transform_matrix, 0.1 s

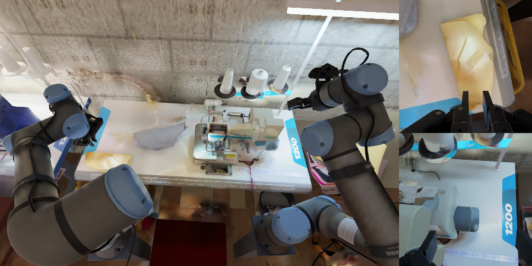R 372 -409 427, 48 0 -88, 1 -100 1, 87. L 367 452 201, 0 0 -100, -95 31 0, 18. Camera -145 7 1018, 56 -4 -82, -3 -100 3
right matrix: 0.878 0.011 0.478 0.372 0.013 -1.000 0.000 -0.409 0.478 0.006 -0.878 0.427; gripper: 0.087
left matrix: -0.311 -0.950 0.002 0.367 -0.950 0.311 0.000 0.452 -0.001 -0.002 -1.000 0.201; gripper: 0.018

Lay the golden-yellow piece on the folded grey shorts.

left matrix: -0.312 -0.950 0.002 0.360 -0.950 0.312 0.000 0.455 -0.001 -0.002 -1.000 0.187; gripper: 0.017
